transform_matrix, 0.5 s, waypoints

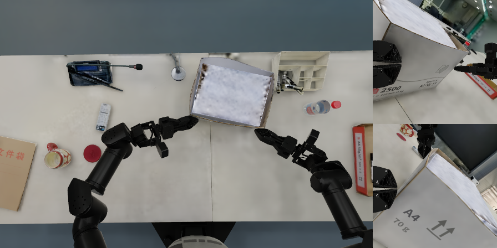R 471 -268 140, 48 82 -33, 57 -57 -60, 0. L 517 0 150, 24 -92 -32, -68 8 -72, 0. Camera 474 30 1172, 3 1 -100, 0 -100 -1
right matrix: 0.673 0.566 0.476 0.471 -0.098 -0.570 0.816 -0.268 0.733 -0.596 -0.328 0.140; gripper: 0.000
left matrix: -0.688 -0.685 0.240 0.517 -0.395 0.076 -0.916 0.000 0.609 -0.725 -0.323 0.150; gripper: 0.000

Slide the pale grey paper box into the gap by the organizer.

right matrix: 0.647 0.573 0.503 0.498 -0.090 -0.597 0.797 -0.278 0.757 -0.561 -0.335 0.153
left matrix: -0.681 -0.686 0.256 0.526 -0.407 0.064 -0.911 -0.003 0.609 -0.724 -0.323 0.153
